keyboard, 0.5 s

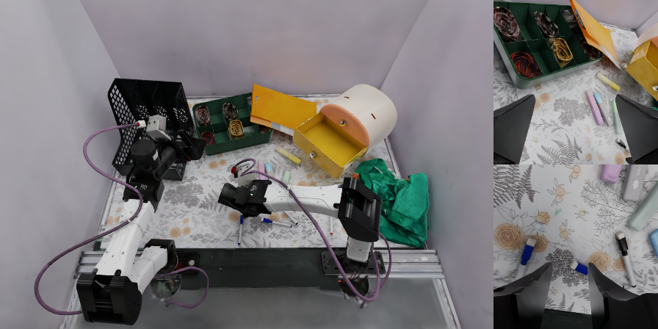R 11 871 362, -1 83 55, 94 -18 29, 40. L -187 697 505, 39 18 90, 83 -49 -26, 90. Camera 955, -2 86 52, 100 2 0

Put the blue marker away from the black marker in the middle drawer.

R> a39 f31 s29 k1 e13 j7 x4
